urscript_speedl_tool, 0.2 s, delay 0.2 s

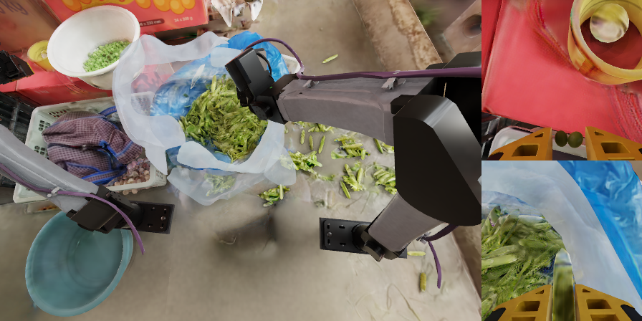R 17 475 369, -5 68 74, 99 -3 10, 11. L -707 455 434, -19 84 51, 93 -2 38, 18. Camera 737, -5 96 29, 100 5 0

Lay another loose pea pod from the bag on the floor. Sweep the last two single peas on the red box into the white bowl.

speedl(in_tool([-0.015, 0.255, 0.012, 0.02, -0.07, -0.01]), a=5) # right
rq_move(233) # right
speedl(in_tool([0.042, 0.129, -0.101, -0.01, -0.07, -0.01]), a=5) # left
rq_move(210) # left
